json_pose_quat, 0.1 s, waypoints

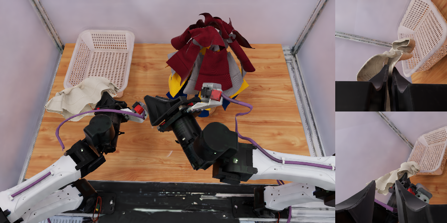R 171 46 441, 87 48 13, 43 -58 -69, 30. L 292 220 267, 100 -2 -7, -7 -33 -94, 5. Camera -161 -6 962, 50 3 -87, 3 -100 -2
{"right": {"position": [0.171, 0.046, 0.441], "rotation": [0.448, -0.652, 0.088, -0.606], "gripper": 0.030}, "left": {"position": [0.292, 0.220, 0.267], "rotation": [0.387, -0.592, 0.430, -0.561], "gripper": 0.005}}

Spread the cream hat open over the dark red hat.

{"right": {"position": [0.175, 0.050, 0.450], "rotation": [0.537, -0.613, 0.154, -0.560]}, "left": {"position": [0.297, 0.228, 0.307], "rotation": [0.287, -0.654, 0.318, -0.623], "gripper": 0.000}}
